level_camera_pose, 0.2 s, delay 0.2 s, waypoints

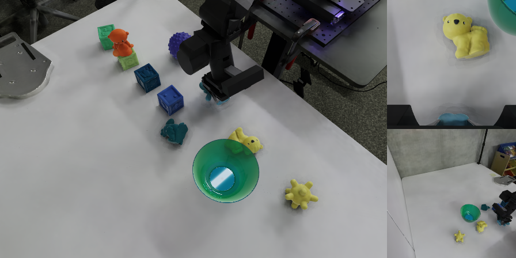R 73 583 395, 25 90 -35, -86 5 -50, 35. Camera 627, -1 89 45, 100 1 0
R518646349525590465414505450035

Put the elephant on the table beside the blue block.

R518646349524591466414504450030
